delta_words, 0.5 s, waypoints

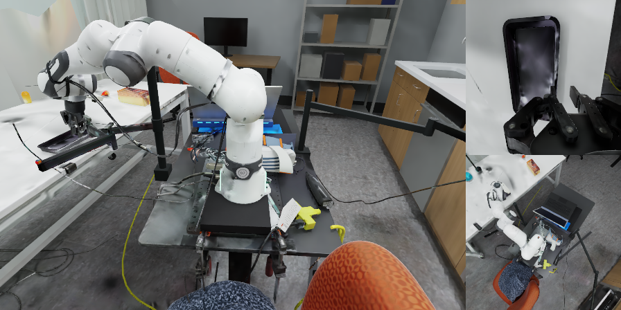R -685 498 1093, -24 97 6, 93 25 -28, 32. Camera 563, 0 48 88, 100 -1 0

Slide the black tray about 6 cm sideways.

R left 18 down 40 away 9 tipaway 1 tipleft 1 open 1
